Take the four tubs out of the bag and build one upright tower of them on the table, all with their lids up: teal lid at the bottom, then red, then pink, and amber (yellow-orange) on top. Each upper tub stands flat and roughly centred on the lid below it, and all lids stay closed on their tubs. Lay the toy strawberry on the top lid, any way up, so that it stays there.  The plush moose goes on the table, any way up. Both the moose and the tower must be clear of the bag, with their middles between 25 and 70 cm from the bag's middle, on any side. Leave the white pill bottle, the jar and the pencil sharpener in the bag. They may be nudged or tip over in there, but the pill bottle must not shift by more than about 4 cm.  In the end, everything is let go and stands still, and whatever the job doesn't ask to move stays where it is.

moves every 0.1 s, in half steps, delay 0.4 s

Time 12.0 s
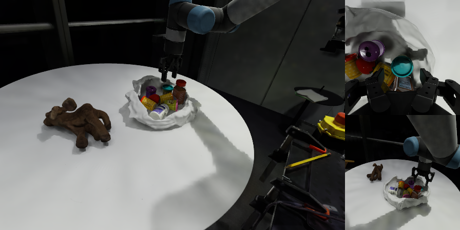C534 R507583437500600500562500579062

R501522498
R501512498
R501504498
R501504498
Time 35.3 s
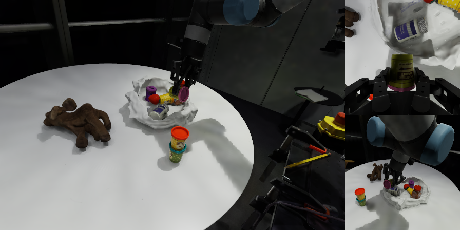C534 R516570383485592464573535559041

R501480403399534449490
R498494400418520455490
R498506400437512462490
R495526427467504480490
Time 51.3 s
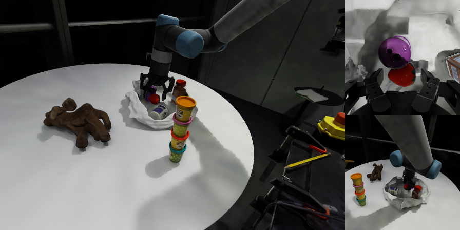C534 R494599418494600495597507521066

R501502498501502498460
R501502498501502498460
R501500498500500500460
R500500500498500499460
R502482501498500499460
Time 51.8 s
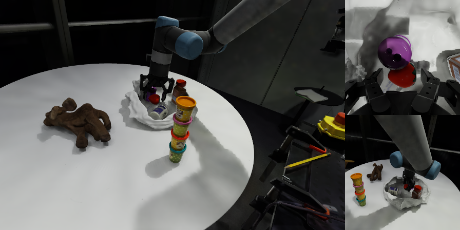C534 R494599418494600495597507521065

R503466503500500500460
R506434500500500500460
R508416496
R517396470502498501490
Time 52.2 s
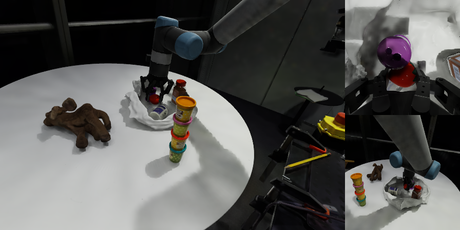C534 R494599417495600494598507521042

R522390446502494501490
R529388415504488499490
R529394402505486498490
R532404388505482498490
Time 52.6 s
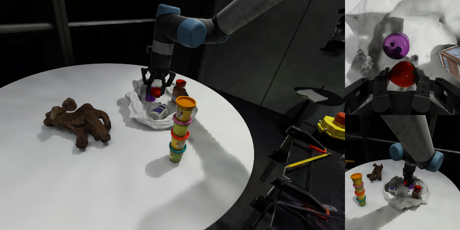C534 R495589416495600494598506521042

R530408388505480498490
R532416382505478498490
R533418378505478498490
R534426374505480498490
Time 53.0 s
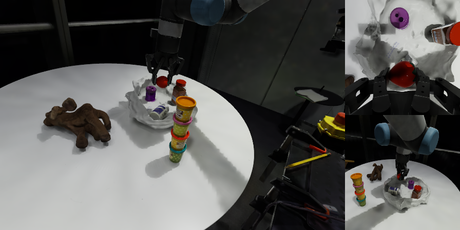C534 R500570401496600496596505528042

R534428374505480498490
R534438374505484498490
R534444376503486499490
R530464392503492499490
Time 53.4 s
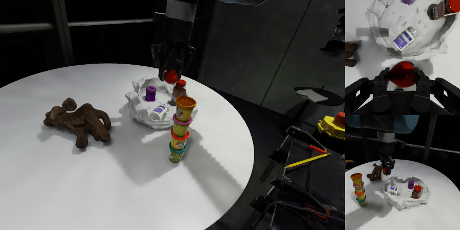C534 R506556379498600498591502541042

R525478409500494500490
R516502440
R511512461
R505512485
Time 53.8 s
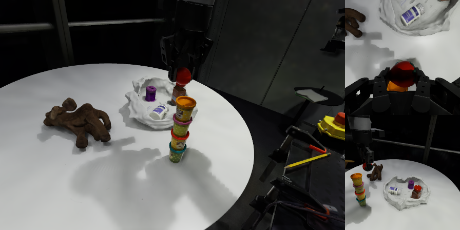C534 R512546357500600500587500550042

R503504492
hold
hold
hold
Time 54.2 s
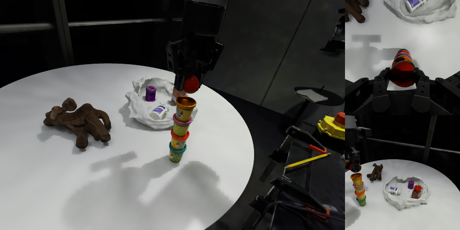C534 R515546346500600499586500552042

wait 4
R500508500
R497518501
R497526501
R498528499
R501524498
R501520498
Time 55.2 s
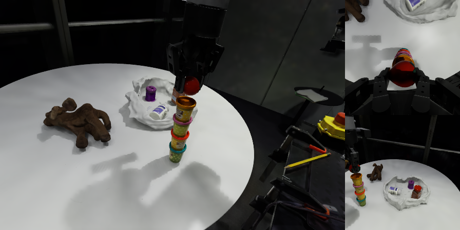C534 R515547345500600500586500552042

R500512500
R500508500
hold
hold
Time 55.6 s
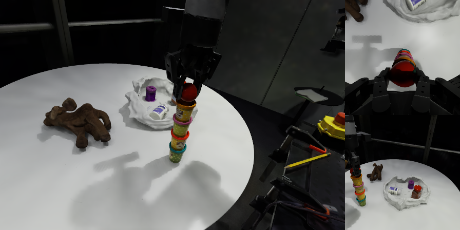C534 R514551345500600500586500552042

hold
hold
hold
hold
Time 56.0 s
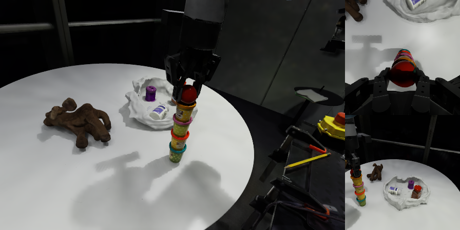C534 R514552345500600500586500552042

R500498500500500500528
R500498500500500500528
R500498500500500500528
R499498502500500500521
R499478502500500500509
R500458500
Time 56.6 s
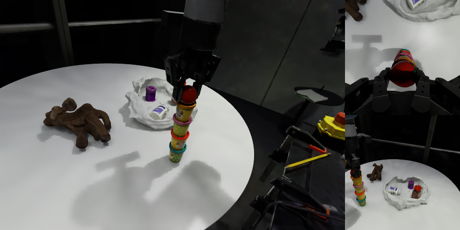C534 R515552345500600500586500552045

R500424500
R499404502
R499408502
R499426502
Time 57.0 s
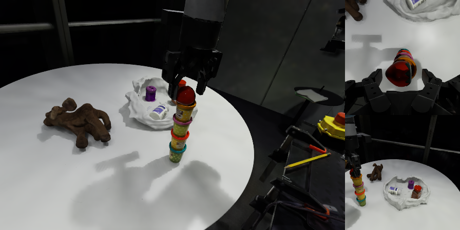C534 R515550345500600499586500552070

R499460502
R499480502
hold
hold
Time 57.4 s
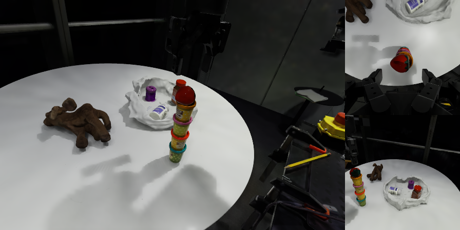C534 R515536345500600499586500552070

hold
hold
hold
hold
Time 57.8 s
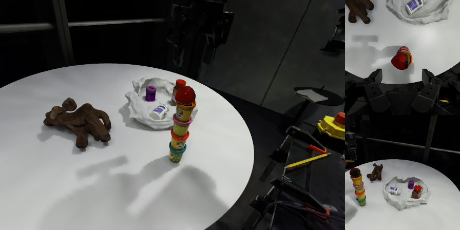C534 R515532345500600499586500552070

hold
hold
hold
hold
